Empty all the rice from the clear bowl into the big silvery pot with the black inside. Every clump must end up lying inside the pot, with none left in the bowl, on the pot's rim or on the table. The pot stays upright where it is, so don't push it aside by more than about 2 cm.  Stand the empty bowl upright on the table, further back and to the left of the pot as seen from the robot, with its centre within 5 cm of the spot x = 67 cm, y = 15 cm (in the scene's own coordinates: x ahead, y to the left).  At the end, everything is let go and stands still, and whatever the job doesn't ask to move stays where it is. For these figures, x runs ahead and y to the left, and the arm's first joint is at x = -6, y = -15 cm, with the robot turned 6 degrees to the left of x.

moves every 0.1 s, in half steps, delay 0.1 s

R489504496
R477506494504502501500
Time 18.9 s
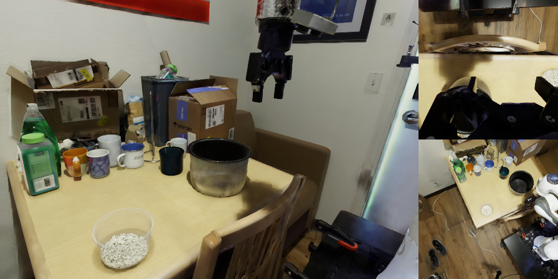C519 R536521386502600499429501430086e622439306

R444516485508506501500
R413526475512510502500
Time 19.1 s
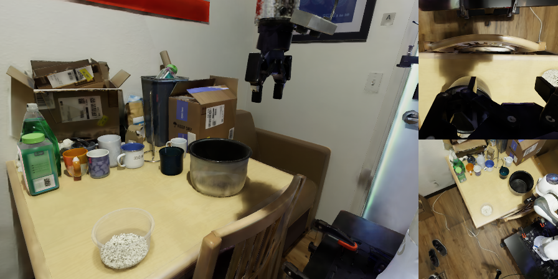C519 R535522386502600500429501430086e621439306

R379540464516514501494
R357552456518518502494
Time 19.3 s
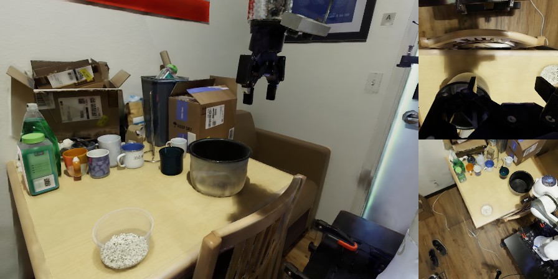C519 R528523384502600503427504432085e619438307

R345560454521520501492
R341562457521522501500
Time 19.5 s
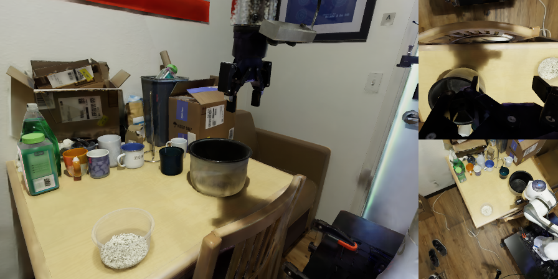C519 R518527380501600509424506435079e615437309

R339564463523522501495
R338564469525522502500
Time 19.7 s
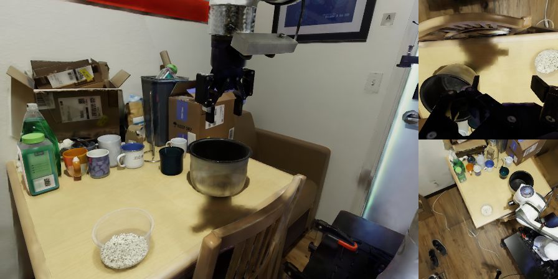C519 R504533375501599516420511440076e607436313

R339570469525524502495
R339576471525524502500
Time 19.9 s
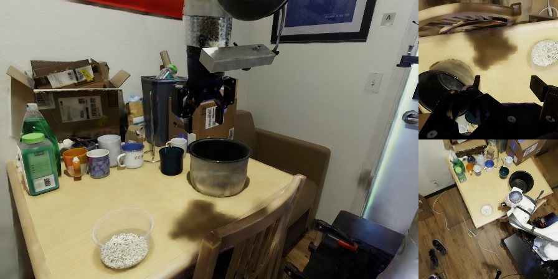C519 R496536373501598522418514444074e601435316

R339584471525526502493
R338590473527526503500
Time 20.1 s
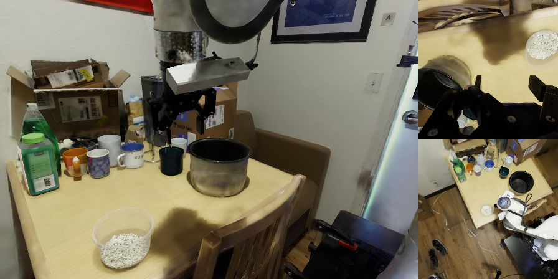C519 R486542370502596529415518450071e591436322

R338600473526528504494
R345606471527530503500
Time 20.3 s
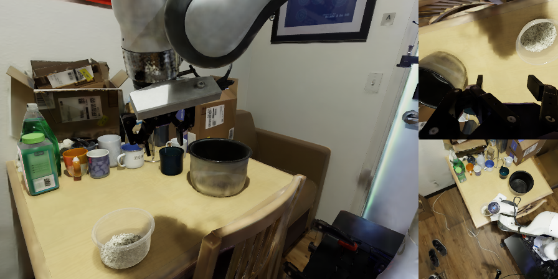C519 R475548367502593537412520456067e581438328

R353614472529532501495
R358620476534534501500
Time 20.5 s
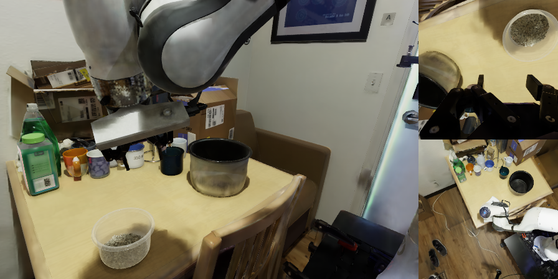C519 R465556364503590543410521463064e569443335

R375620481534532501494
R389620486534532501500
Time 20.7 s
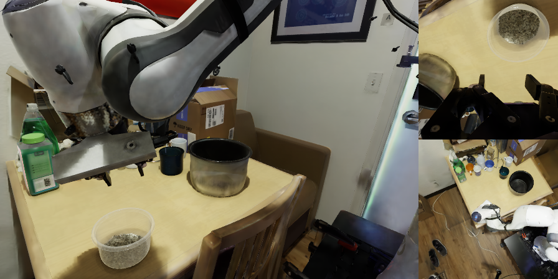C519 R456564361506587550407523471062e557450338

R411604494529528501494
R426588500525524500500
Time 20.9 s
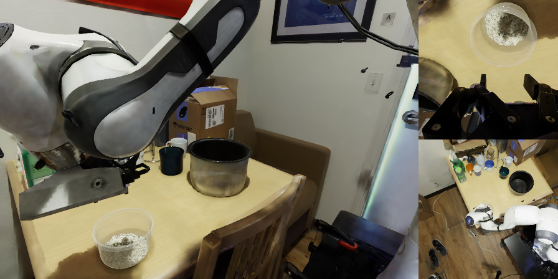C519 R449573359509583555405524479058e546459338

R446560505521518501494
R461536508517514499500
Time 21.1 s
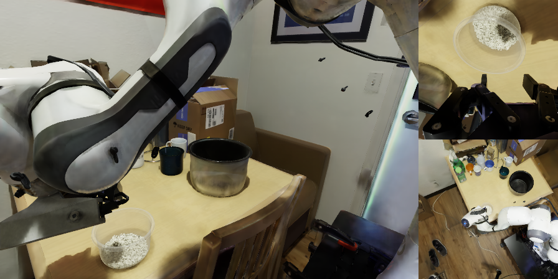C519 R444581358512580559404525485056e539467337

R475514511511510499500
R484502509509506499500
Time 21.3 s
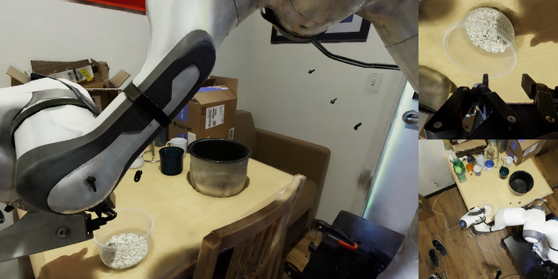C519 R442584358513578561404525488052e535472336

R490494509507504498500
R497494509507504498500
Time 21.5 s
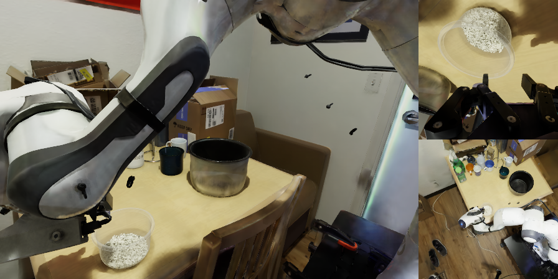C519 R440585358513578561404525490052e534473335

R500494506505504497500
R501496504505502497500
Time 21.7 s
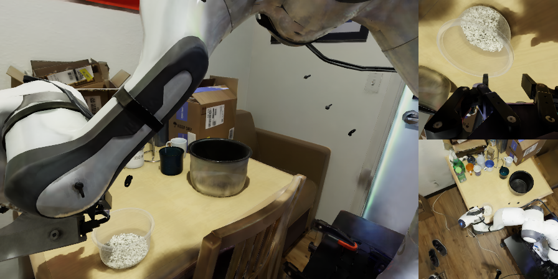C519 R440584359514578562404525490052e534473335

hold
hold
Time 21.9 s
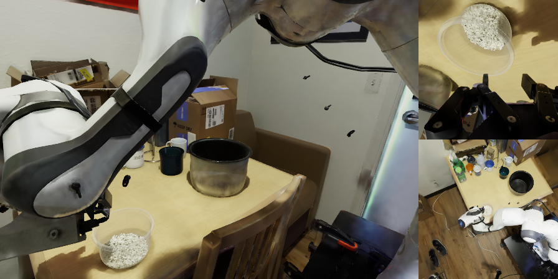C519 R440584359514577563404525491052e533474335

hold
hold
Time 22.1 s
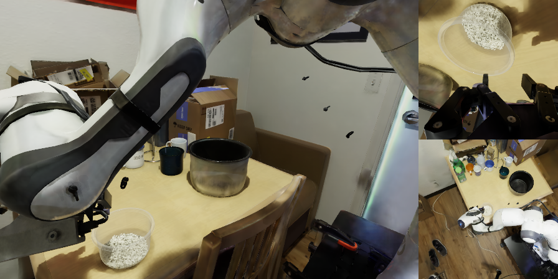C519 R440584359515576563404526491052e533474334

hold
hold
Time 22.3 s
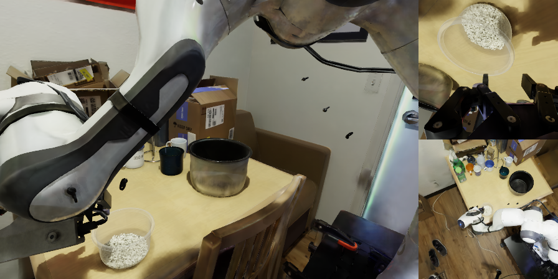C519 R440584359515576563404526491052e533474334

R503516505
R506532508
R509562516
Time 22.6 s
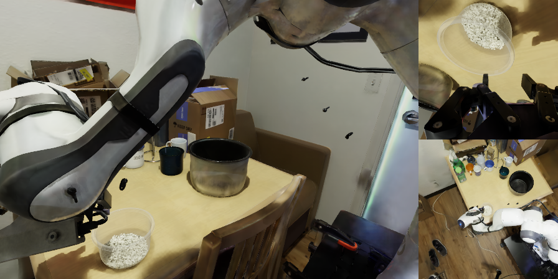C519 R440584360515576563404526492052e533475334

R510588520
R508596520
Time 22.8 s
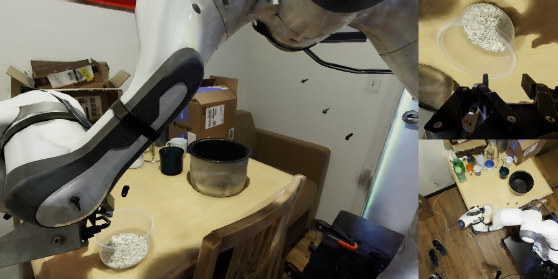C519 R441588361516575564404527493052e532476335

R506596519
R503572511
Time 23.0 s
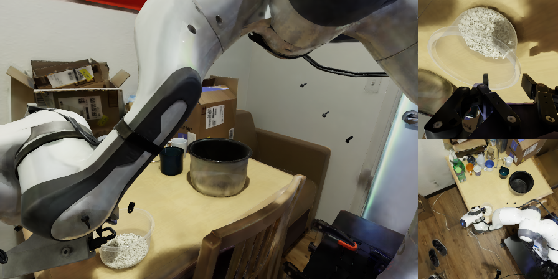C519 R443595363517575564404528493052e531479336

R498550506496498505500
R492526499496498505500
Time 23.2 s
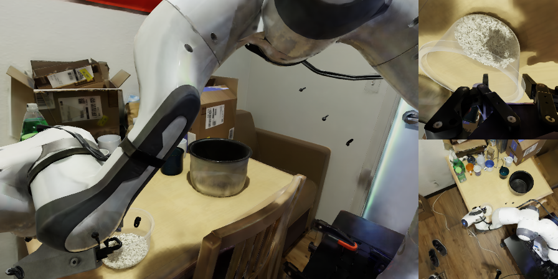C519 R444601365517575564404528493052e529482336

R489510496496498505500
R489504494496498505460
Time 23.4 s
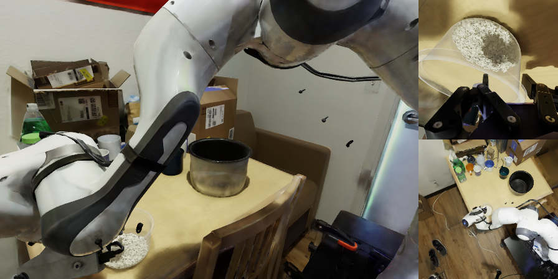C519 R444603365517575564404528493052e529483336

R489504494496498505460
R492506493497498503460
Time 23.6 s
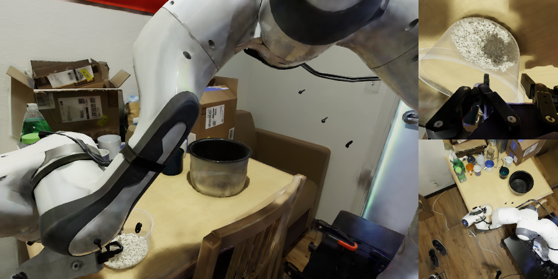C519 R444602365517575564404527493045e529483336

R494506494497498503461
R495506496497498503471
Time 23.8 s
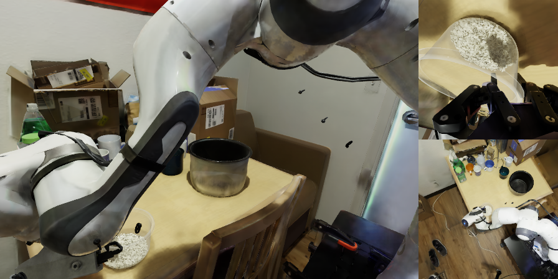C519 R443603365516575564404527493024e529483336

R499504497497498501481
R501504498497498501487
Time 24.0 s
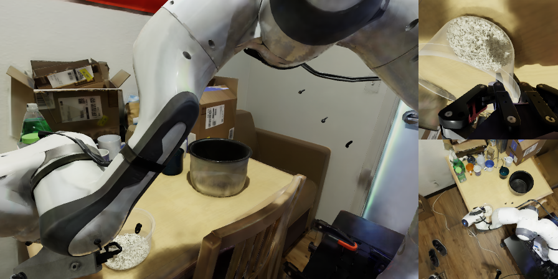C519 R443603364516575564404526492014e529483336

R501504498497498501487
R501504498497498501487
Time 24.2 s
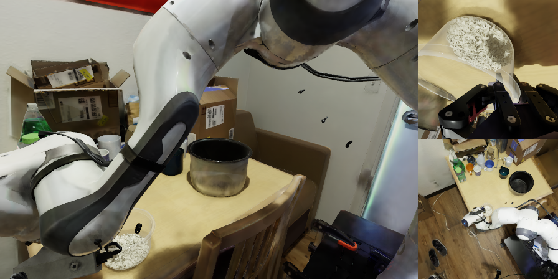C519 R442603364515575564404526492014e529483336

R503504499
R503504499
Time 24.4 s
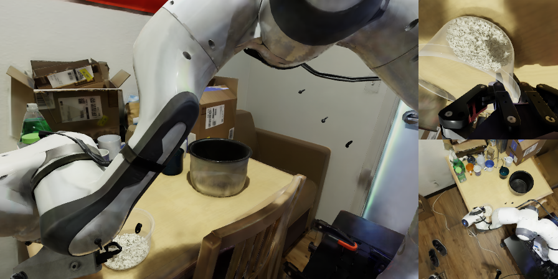C519 R442603364515576564404526492014e529483336

R503504499
R503502499
R503502499
R503502499
R503504499
R503504499
R503502499
R504502499
R504502499
R504502499
R504494499
R504484499
R509456505496504501490
R513430513493506502490
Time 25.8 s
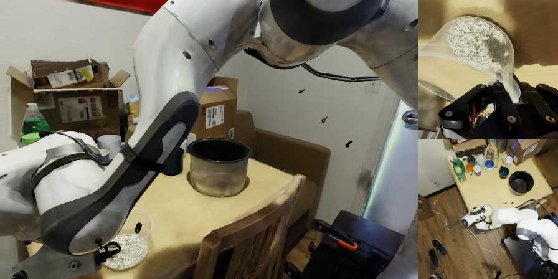C519 R442603364514576564404525492013e529483336

R526394534485518506490
R541366554478526509490
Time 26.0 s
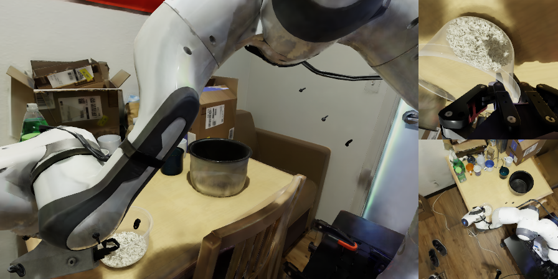C519 R441600365514577562403523494013e530481337

R559354581466538514490
R573354598460544518490
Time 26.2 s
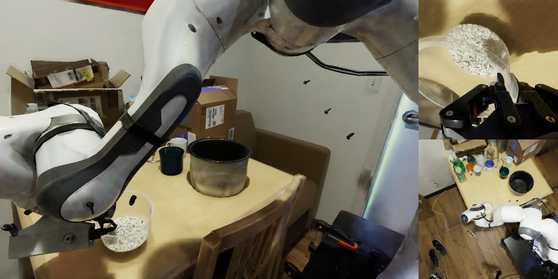C519 R442592369516580557402519501009e533476339

R582370608455548521493
R588388608455548521493
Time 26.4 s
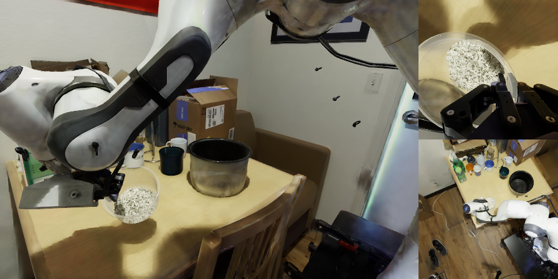C519 R445582378518586547402514511007e539469344

R590408604453548522493
R587420599454548523493
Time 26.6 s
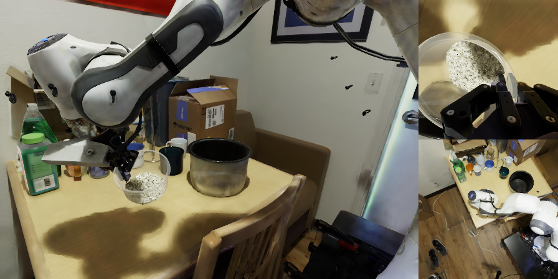C519 R450574388518592535403510524007e546464350

R583430599454548523493
R580434601454550523493
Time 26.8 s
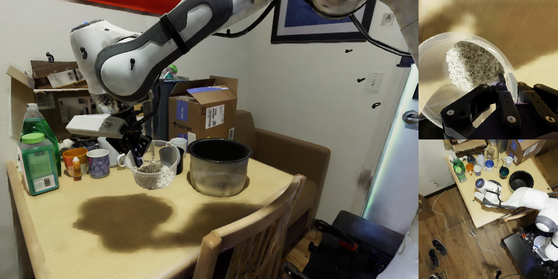C519 R455569398515596522407507536007e552460354

R579440605454550525493
R575444610454550525493
